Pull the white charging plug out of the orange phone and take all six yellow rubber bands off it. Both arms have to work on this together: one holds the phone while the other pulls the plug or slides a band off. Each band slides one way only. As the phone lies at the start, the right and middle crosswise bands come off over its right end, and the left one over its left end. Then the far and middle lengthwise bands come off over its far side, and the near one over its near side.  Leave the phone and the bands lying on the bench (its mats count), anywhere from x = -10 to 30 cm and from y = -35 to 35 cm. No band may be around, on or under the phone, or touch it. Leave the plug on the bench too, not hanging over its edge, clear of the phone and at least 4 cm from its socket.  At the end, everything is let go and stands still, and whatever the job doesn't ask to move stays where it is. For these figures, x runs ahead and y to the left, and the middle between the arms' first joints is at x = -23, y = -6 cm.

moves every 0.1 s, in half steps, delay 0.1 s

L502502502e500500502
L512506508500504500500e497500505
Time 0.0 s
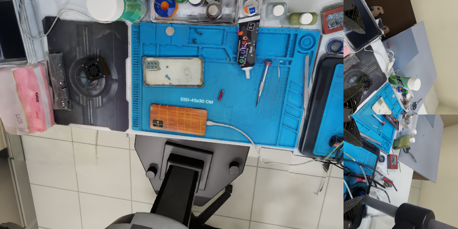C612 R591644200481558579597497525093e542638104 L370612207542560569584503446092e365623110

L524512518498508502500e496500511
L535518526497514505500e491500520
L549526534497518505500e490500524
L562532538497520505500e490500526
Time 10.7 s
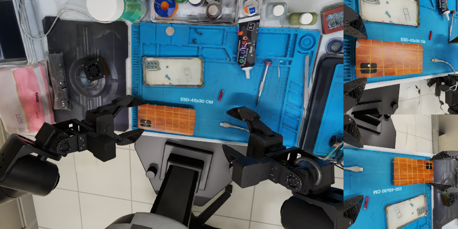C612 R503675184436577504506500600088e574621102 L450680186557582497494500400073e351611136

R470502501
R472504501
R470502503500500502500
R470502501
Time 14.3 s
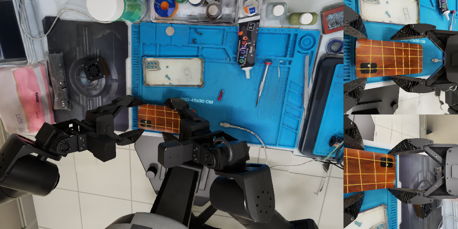C612 R461681186430571504505499600080e552636113 L450680186557582497494500400073e351611136

R500500500500500500495
R500500500500500500495
R500500500500500500495
R500500500500500500495
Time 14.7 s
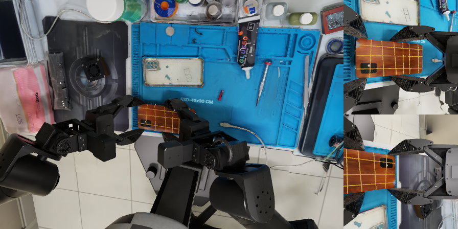C612 R461681186430571504505499600076e552636113 L450680187557582497494500400073e351611136

R500500500500500500495
R500500500500500500508
R504500501
R508500501
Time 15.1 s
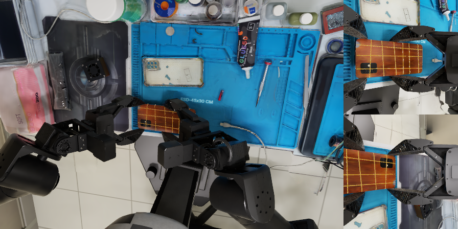C612 R461681186430571504505500600076e552635113 L450680187557582497494500400073e351611136

R520500500
R531502501
R537504501 L496504501
R543506504 L492506503
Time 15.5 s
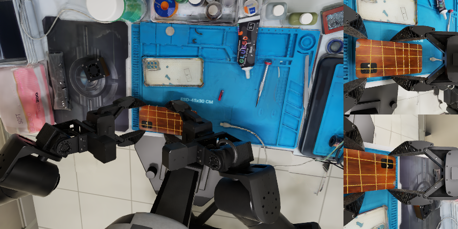C612 R464680185429570503504500600077e555634112 L451679186558581496494500400073e351612135

R541504505 L492506503
R540504505 L492504503
R544504506 L491506504
R532504506 L491504504
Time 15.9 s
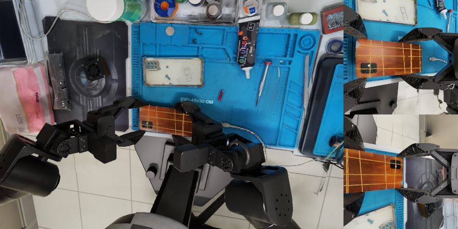C612 R470680185429570503503500600077e558633110 L451679186558581496494500400073e351612135

R530504507 L492504503
R535504504 L492504503
R541504505 L492506503
R544506506 L491506504
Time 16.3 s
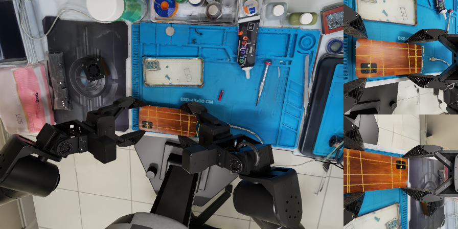C612 R474680184429570503503500600077e561631108 L451679186558581496494500400073e351612135

R538504507 L491506504
R536504506 L492504503
R529504503 L496502501
R527504503
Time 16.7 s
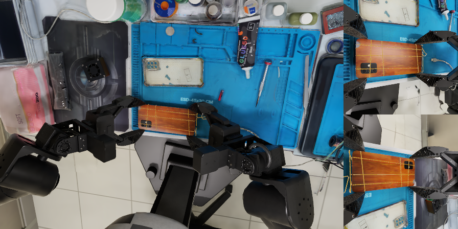C612 R480680185429571503504499600077e563630106 L450679186558582496494500400073e351611135

R525502502
R512500500 L506496499
R510474498 L506496499
R514448498 L506498499
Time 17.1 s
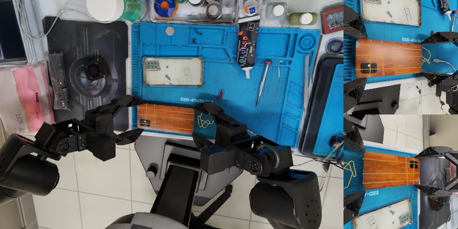C612 R483679185430571503505500600074e565628106 L449680187557582497495500400073e351611135

R511460502502500500508 L506498499
R503488504 L504498499
hold
hold
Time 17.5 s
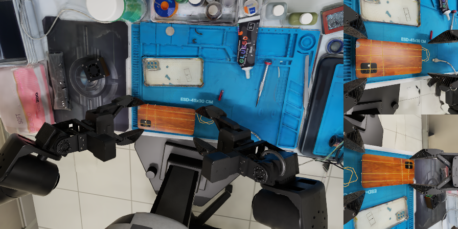C612 R484674185430571504505499600073e566628106 L450680186557582496494500400073e351611135

hold
R502500500500500500508
hold
hold
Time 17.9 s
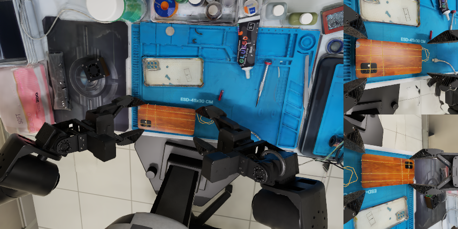C612 R484674185430571504505499600072e566628106 L450680186557582497494500400073e351611135

hold
hold
R494498499513492504490 L494500499500500498490
R488494500526484508490 L486500501499500494490
R489498498528484507460 L474504505499498496490
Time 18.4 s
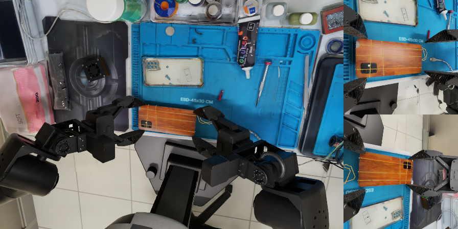C612 R483673185427569506498489599065e567627104 L450679186560580496493500400073e350610134

R489500498530484507464 L472506505499498496490
R489500498530484507473 L476504502
R489500498528484507490 L472506503499498496490
R489500498528484507500 L474504503499500494490
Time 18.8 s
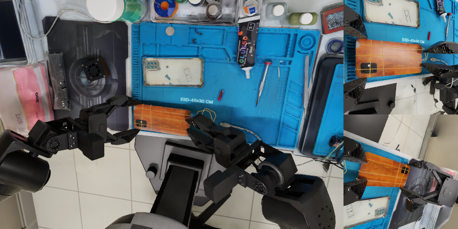C612 R480672185422562512488466593029e570625101 L447678187564577496494500400074e348607131

R489500498529484505500 L472506503499500496490
R487500498529484505500 L474504503499498496490
R487498498530482507500 L476504502499498496490
R488498500530482507500 L476506502499500496490
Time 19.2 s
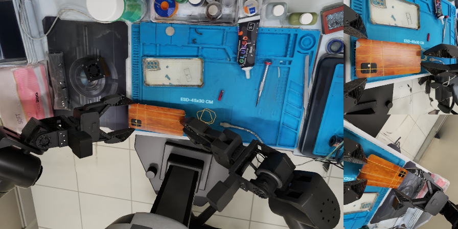C612 R476670185417554515478445581029e571624102 L443678187567574496494500400073e346604128

R488500502530484507500 L476506502499500496490
R486498502530484507500 L474506501497498496490
R486496502530482507500 L476504500497500496490
R486494502530482507500 L476504502499500496490
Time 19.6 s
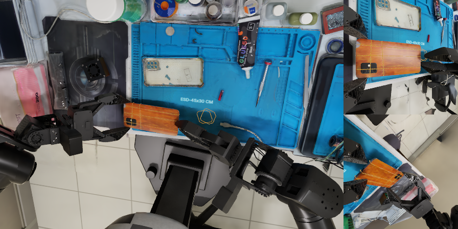C612 R474669184413546515472427563029e570625105 L439678187570571495493500400073e345602125

R487496504530484507500 L478504502499498496490
R486496502530484509500 L478504500499498494490
R486496502530484509500 L478502500499500494490
R487494504530484507500 L476504502497500496490
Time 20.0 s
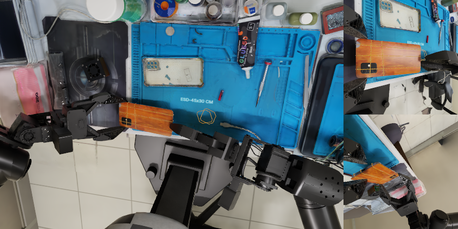C612 R470669184408537513470414541029e568627110 L436678187573568495493501400073e345601123

R485492507532482506500 L478504502499498494490
R485492509532482508500 L478504502499498494490
R487492508530484509500 L478506500497498496490
R487492506530484507500 L478502502499500496490
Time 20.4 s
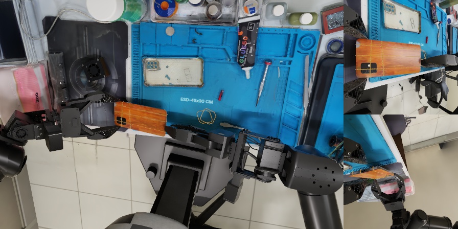C612 R467668183405530508472405516029e565629116 L432678188576565495494500400073e345601121

R487490504532484506500 L478502500499500494490
R483492507519492505500 L484504501
R481496507 L492506499
R480502504e504496511 L496502499
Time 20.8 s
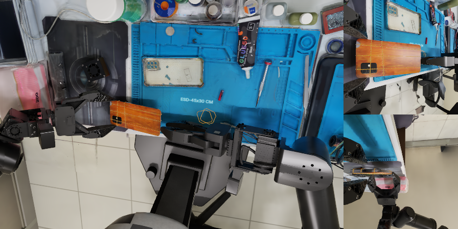C612 R464667184404526505474403501029e562630119 L430678188578562495493501400073e345601120

R484504501e508494511 L496502499
R487504496 L498502498
R486500499 L498504498
R486500501
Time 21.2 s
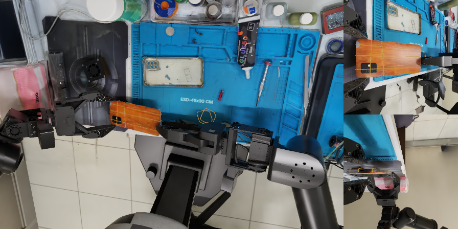C612 R461668184404526505474403501029e562630120 L430678188578562495494500400073e345601120

R488502500
R488502502
R490502502
R490502502
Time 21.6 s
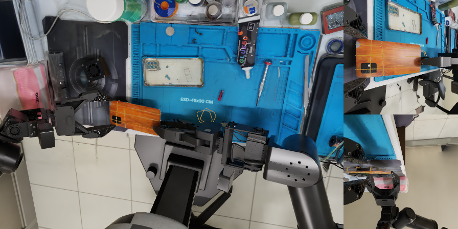C612 R459668184404526505474403501029e561631120 L430678188578563495494500400073e345601120

R492502501
R492500501
R494500501
R494500501
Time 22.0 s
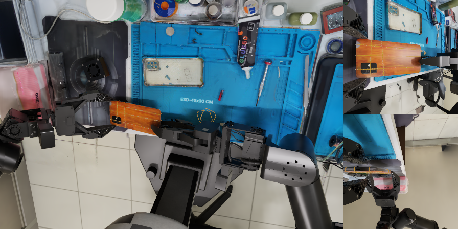C612 R458668184404526505474403501029e560631121 L430679188578563495494500400073e345601120

R494502501
R492502501
R492500501
R494500501
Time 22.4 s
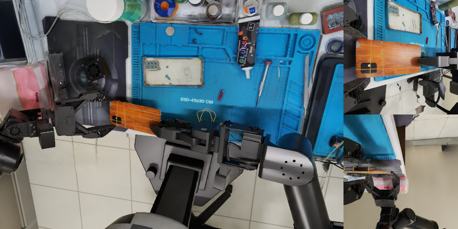C612 R457669184404526505474403501029e559632121 L430679188578563495494500400073e345601120

R494500501
R494500501
R494500501
R494502501
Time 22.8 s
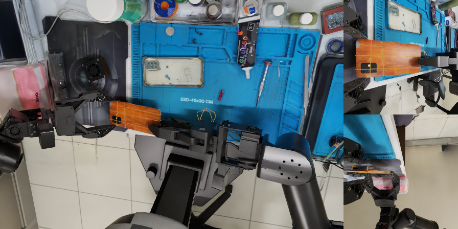C612 R456669184404526505474403501029e559632121 L430679188578563495494500400073e345601120

R494502501
R496500501500500500472
R498500502500500500472
R498498502500500500481
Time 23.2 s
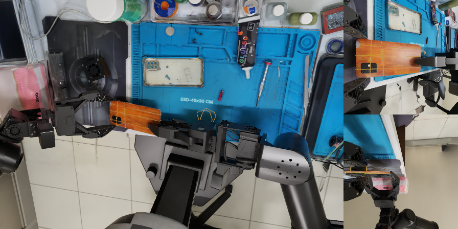C612 R456670184404526505474403501008e558632121 L430679188578563495494500400074e345601120

R498496500500500502493
R498498500500500502493
R498498500500500500493
hold
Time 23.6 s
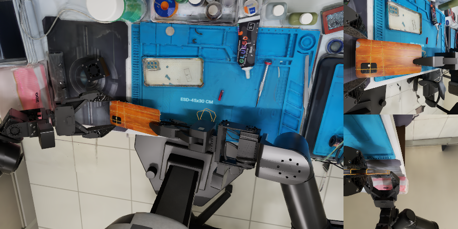C612 R456669185404526505474403501008e558632121 L430679188578563495494500400073e345601120

hold
hold
hold
L500500500500500500514
L500500500500500500513
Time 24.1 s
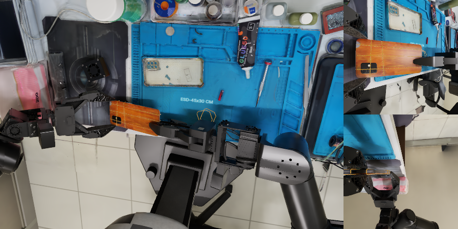C612 R456669185404526505474403501008e558632121 L430679188578563495494500400074e345601120

L500498500500500500511
L500500500500500500505
hold
hold
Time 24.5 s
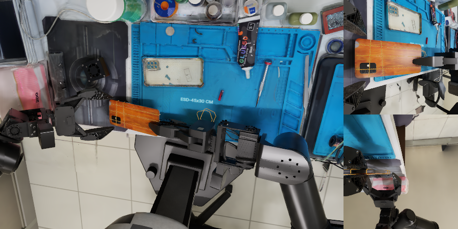C612 R455669185404526505474403501008e558632121 L430679188578563495494500400086e345602120

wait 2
L510500500
L522498500
L532494498500500502500
L532492498
L532492498
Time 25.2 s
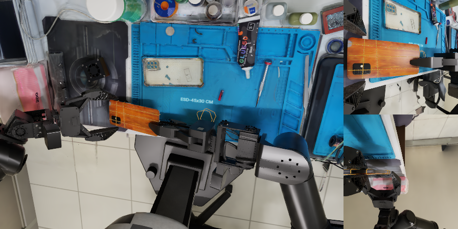C612 R455669185404526505474403501008e558632121 L435678188577563495494499400086e345603121

L531494501500500502500
L526494499
L516494499502502502495
L504498501500500502495
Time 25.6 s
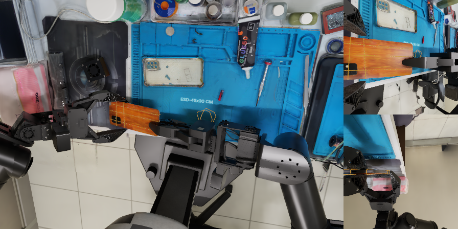C612 R455669185404526505474403501008e558632121 L439678187576564495494499400085e346604122

L502498502500500500495
L502498502502500500495
L500498500500500500495
L500500500500500500495
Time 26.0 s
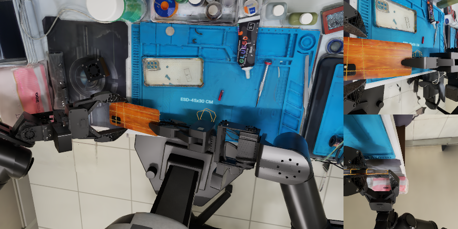C612 R456669185404526505474403501008e558632121 L439677187576565495494499400078e346604122

L500500500500500500495
L500500500500500500495
L500500500500500500495
L500500500500500500495
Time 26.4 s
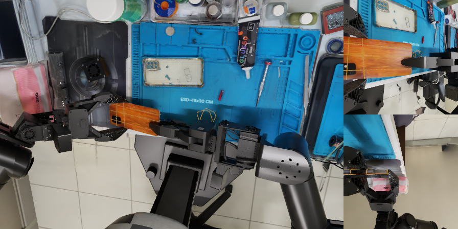C612 R456669185404526505474403501008e558632121 L439677187576565495494499400076e346604122

L496500501500500500508
L492502501
L482504501
L470508501
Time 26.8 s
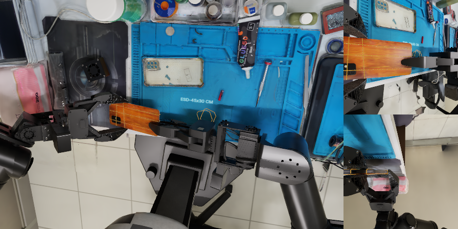C612 R455669185403526505474403501008e558632121 L439677187577564495494500400076e346603122

L462514505
R505504503 L456520506
R505504503 L467516506
R505502503 L467516506
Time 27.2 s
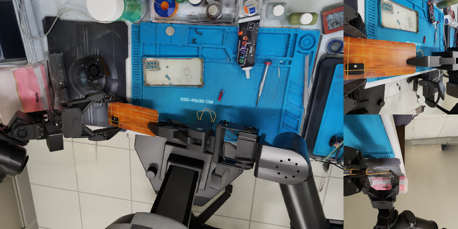C612 R455669184403526505474403501008e558632121 L434678187577564495494500400077e345602121

R505502503 L466514504
R504502501 L464514504
R502502502 L468512504
R502502502 L468514504
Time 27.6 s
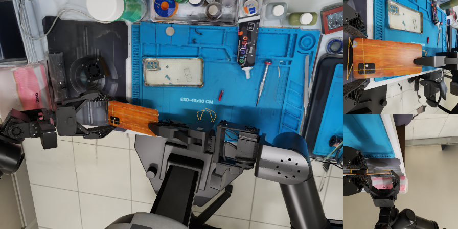C612 R455669184403526505474403501008e558632121 L429679188577564495494500400077e345601120

R502502502 L474512503
L464482502
L445456502
L460470505502500502508
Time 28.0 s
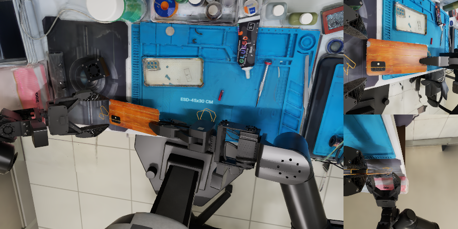C612 R456669185404526505474403501008e558632121 L421676188577564495494499400074e344599119

L486492502
hold
hold
hold
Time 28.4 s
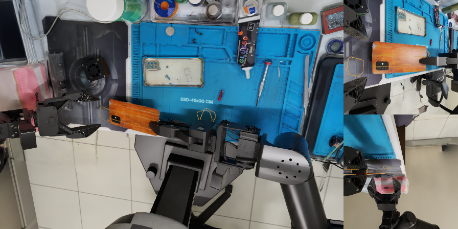C612 R456669185404526505474403501008e558632121 L419675189576565495494500400073e343597117

L500500500500500500508
hold
hold
hold
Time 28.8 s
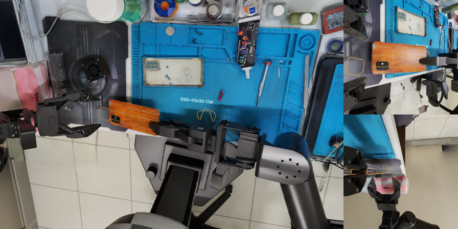C612 R455669185404526505474403501008e558632121 L419675189576565496494500400071e343597117

L500500500500500500508
R496496503484504503493 L494496503500500498490
R491490506468508504493 L491492504
R489490508464508502493 L487492508500498500460
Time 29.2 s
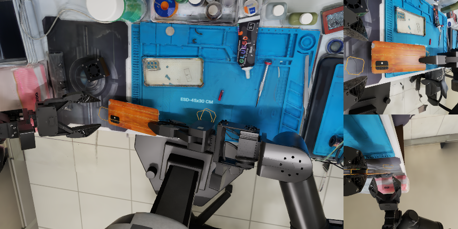C612 R455668185403525505476404514008e557633121 L419674189577564495494500400064e343597117

R490490510464508502493 L487492508500500500464
R489490508464508504493 L487492506498500498474
R489490504464508504493 L485490507500500500491
R489492504464508502493 L485490509
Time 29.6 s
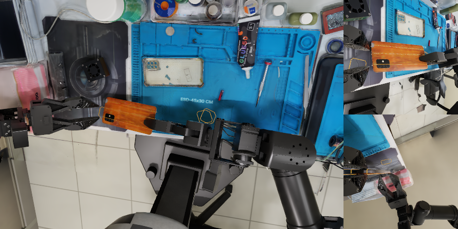C612 R452666187403524505480411541008e556633122 L416672190577564495494500400029e343597117

R488492502464508502493 L487490506
R488490500464508502493 L489492506500500498500
R488488500464506502493 L487492506
R488488502466506504493 L485492509
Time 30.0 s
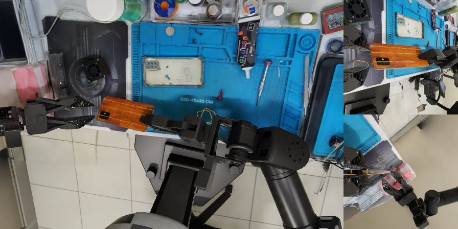C612 R450664189403524504485426565008e556634120 L414671191577563495493500400028e343596117

R489488504466508504493 L487490508
R488488502464508504493 L487492506
R486486501464508504493 L487492506500500498500
R486486502464508502493 L485492507
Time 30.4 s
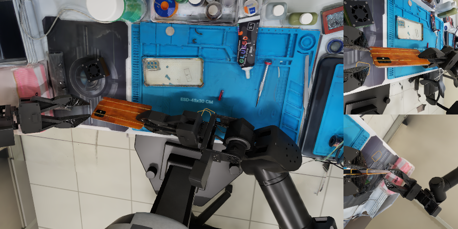C612 R448662190403522505492446584008e555634118 L412669192578562495493500400028e343596117

R486482502466508504493 L485490509
R487482504466508504493 L487490508
R489484504466508504493 L487492508
R489482506466508504493 L487492506500500498500
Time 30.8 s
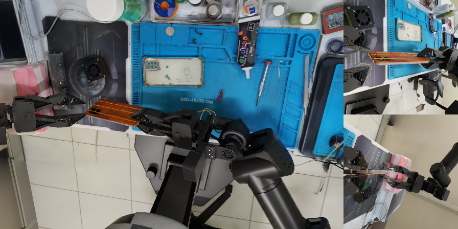C612 R445660191403522505499471596008e554635116 L410667193578562495493500400028e343596117

R489484506466508504493 L485490507
R489482506466508504493 L485490509
R489482506466508504493 L487490508
R492486503482504503493 L491494506
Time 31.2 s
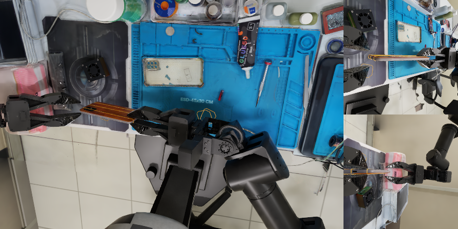C612 R443658192402521506505498600008e552635115 L407665194579561495493500400028e343596118

R498490502 L494498503
hold
hold
hold
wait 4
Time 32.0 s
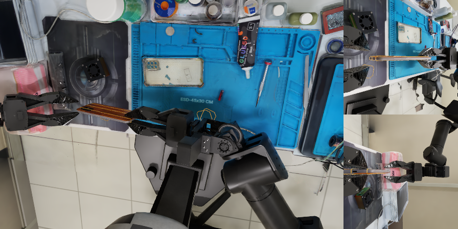C612 R443657193402520506506500600008e551636115 L407664195579562495493500400028e342596118

L510508500500500500495
L520516500500500500495
L524518498
L526516497
L520512498
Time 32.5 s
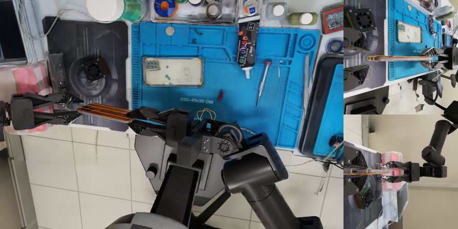C612 R443657193402520506506499600008e551636115 L410668195579562495494500400024e343596119

L520514498
L522516500
L526518499
L526518499
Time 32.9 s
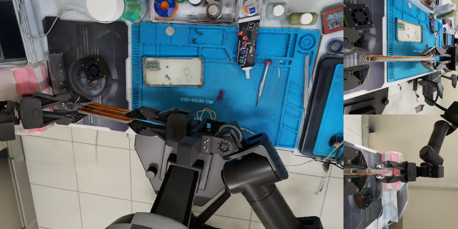C612 R443657193402520506506499600008e551636115 L414671194579562495494500400024e343597120

L520512498
L512504498500500500476
L506500501500500500476
L502500502500500500485
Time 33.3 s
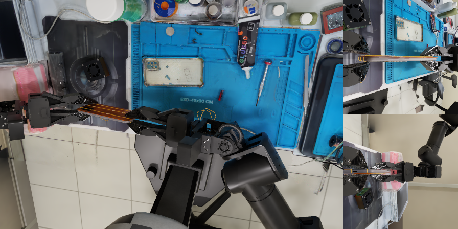C612 R443657193402520506506499600008e551636115 L417673194579562495494500400010e343598121

L502500500500500500490
L502500500500500500490
L502500500500500500490
L502504500
L502508500
L504518499
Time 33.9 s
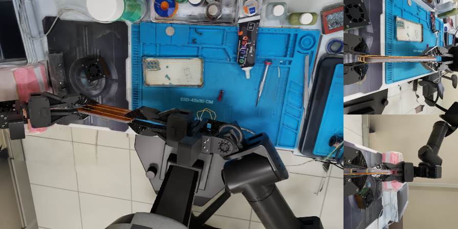C612 R443657193402521506506499600008e551636115 L417673194579562495494500400010e344599122

L506528499
L504532497
L502520498
L490510500
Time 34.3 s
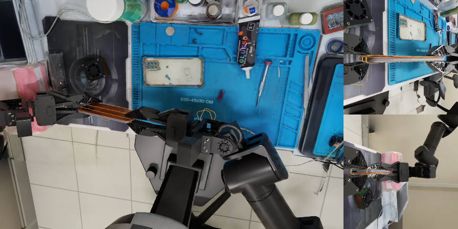C612 R443656193402520506506499600008e551636115 L418678194578562494493500400010e344601123

L476506504
L470508503
L470508505
L470508505
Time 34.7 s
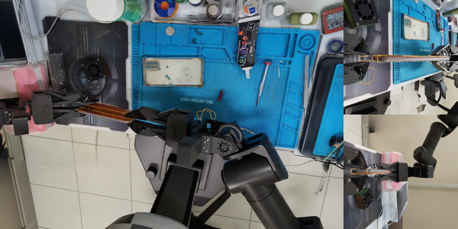C612 R443656193402520506506499600008e551636115 L413679194578562494493500400010e344601123

L470508505
L472508505
L484504503500498500532
L494500503500498500532
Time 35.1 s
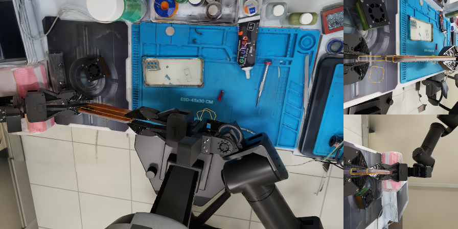C612 R443656193402520506506499600008e551636115 L408681195578562495493500400014e345601123

L500500500500500498527
L500500500500500498510
hold
hold
